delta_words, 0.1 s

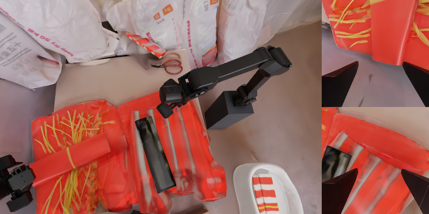R 43 635 252, -31 94 13, 72 15 68, 84. L -536 633 -45, -22 92 31, 38 38 -85, 86. Camera 1184, -1 94 35, 100 1 0

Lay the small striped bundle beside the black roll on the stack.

R down 7 away 67 tipaway 5 ccw 1 tipleft 2 open 1 L right 0 tipaway 0 open 1
